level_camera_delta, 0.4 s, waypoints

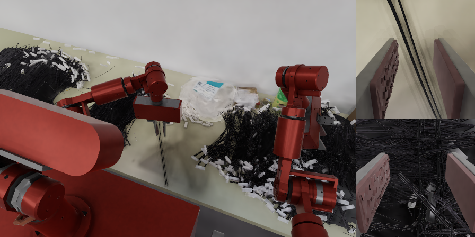R 437 628 426, 62 78 -7, -31 17 -93, 41. L -68 782 565, 2 100 -5, 99 -3 -17, 24. Camera 832, 0 78 63, 100 0 0

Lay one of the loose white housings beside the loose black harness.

R500500500500500500501 L511484533510560493499
